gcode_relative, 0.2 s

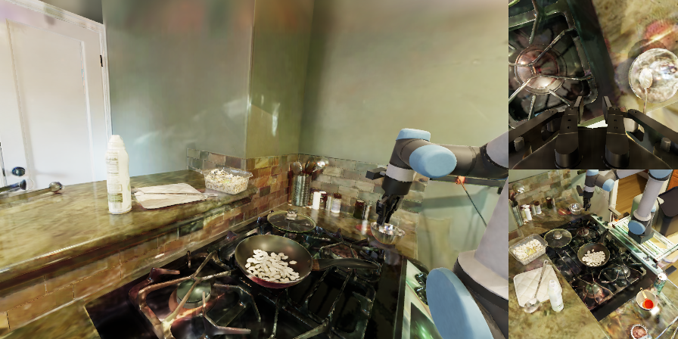R 304 -321 147, 12 -13 -98, -32 -94 8, 28. Camera 258 483 414, 60 -78 -19, -78 -62 7

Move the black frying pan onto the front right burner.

G91 G1 X43.1 Y72.5 Z4.0 A-5.0 B-0.4 C20.2 S28.4
